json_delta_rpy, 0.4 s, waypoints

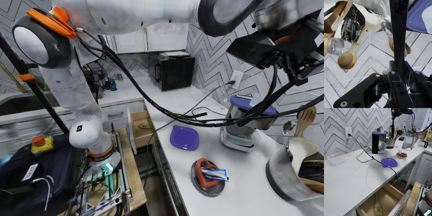R 600 -396 414, 57 -31 -76, 53 85 5, 15. Camera 157 -478 515, 35 74 -57, 90 -44 -2

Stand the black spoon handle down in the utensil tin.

{"arm": {"position": {"x": 36.7, "y": -57.0, "z": 21.8}, "rotation": {"roll": -5.8, "pitch": -7.1, "yaw": 0.6}, "grip": 0.01}}
